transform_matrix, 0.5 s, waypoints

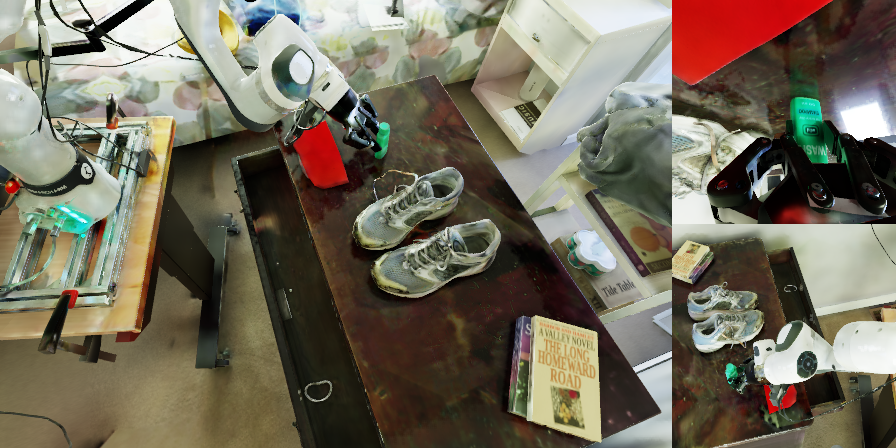R 692 97 47, 66 -24 -71, 34 94 0, 37. Camera 568 -474 731, 2 46 -89, 100 -4 -1
matrix: -0.667 0.337 0.665 0.692 0.241 0.942 -0.235 0.097 -0.705 0.003 -0.709 0.047; gripper: 0.037

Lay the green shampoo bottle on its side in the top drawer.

matrix: -0.792 0.232 0.565 0.628 0.168 0.972 -0.165 0.076 -0.587 -0.036 -0.808 0.103; gripper: 0.000
